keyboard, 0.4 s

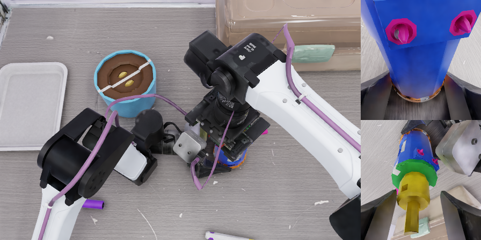R 79 689 312, -8 100 -3, -72 -4 70, 67. L 75 835 309, 100 3 -7, -7 0 -100, 76. Camera 856, -3 90 42, 100 4 0

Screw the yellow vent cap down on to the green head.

R> r1 L> x11
